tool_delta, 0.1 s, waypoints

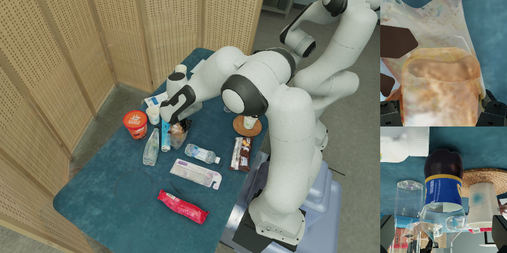R 431 873 1000, -66 57 -49, 60 0 -80, 85. L -56 922 738, -1 100 -1, 87 0 -49, 54. Camera 997, 0 78 63, 100 0 0

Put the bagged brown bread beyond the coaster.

R501500500501500500500 L501503479500502500499
